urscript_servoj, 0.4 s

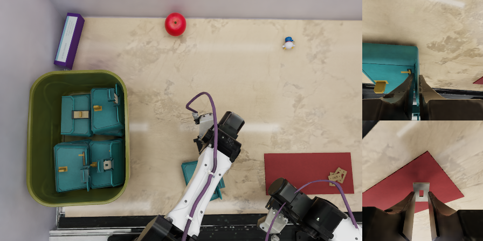R joints 48 84 45 -50 0 -95, 178 -159 46, 1 1 -100, 59 81 1, 22. L joints -35 117 88 -64 4 -49, 264 72 64, -8 -3 -100, 24 -97 1, 3. Camera 307 199 870, 12 -4 -99, -1 -100 4
servoj([0.8440, 1.4592, 0.7874, -0.8764, 0.0053, -1.6618]) # right
rq_move(191) # right
servoj([-0.6143, 2.0384, 1.5429, -1.1133, 0.0667, -0.8588]) # left
rq_move(246) # left

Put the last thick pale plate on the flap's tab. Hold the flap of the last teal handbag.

servoj([0.8355, 1.3215, 0.7812, -0.7472, -0.1221, -1.3903]) # right
rq_move(255) # right
servoj([-0.5206, 1.9698, 1.4388, -1.0638, 0.1129, -0.4554]) # left
rq_move(255) # left
